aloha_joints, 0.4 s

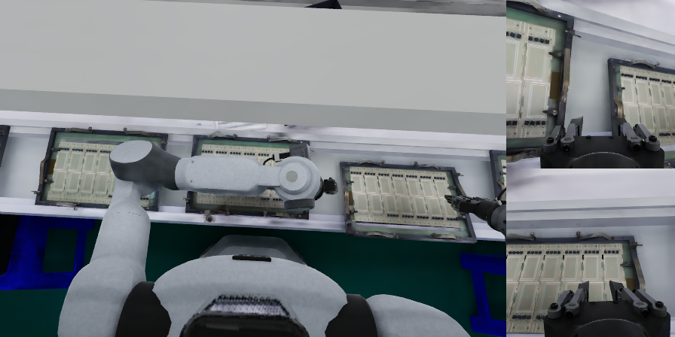R joints -31 -26 -41 108 96 -25 -13, 297 -550 123, 39 4 -92, 1 -100 -3, 31. L joints 5 -79 50 -110 -143 -10 -82, 296 -193 124, 12 -40 -91, 11 -91 41, 44. Camera 123 -2 1022, 25 1 -97, 5 -100 0
[0.090, -1.381, 0.864, -1.924, -2.489, -0.173, -1.428, 0.49, -0.546, -0.447, -0.716, 1.890, 1.668, -0.437, -0.222, 0.34]

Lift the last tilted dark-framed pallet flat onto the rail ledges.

[0.086, -1.539, 0.932, -1.735, -2.479, -0.184, -1.338, 0.50, -0.591, -0.403, -0.759, 1.699, 1.599, -0.339, -0.343, 0.33]
